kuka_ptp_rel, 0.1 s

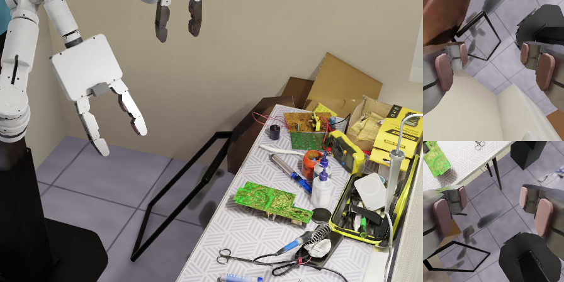R joints 163 -112 20 93 41 -131 -54, 500 -95 226, 49 -17 -86, -59 -79 -18, 101. L joints -149 -73 113 -106 -70 148 -22, 440 433 275, -8 -3 -100, -68 -73 7, 102. Torso joints 362. Base. Camera 1231 -1377 1310, -28 75 -60, 94 35 0

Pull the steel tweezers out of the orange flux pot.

SET_base({forward 4.8, left -0.4, turn_left 0.25})
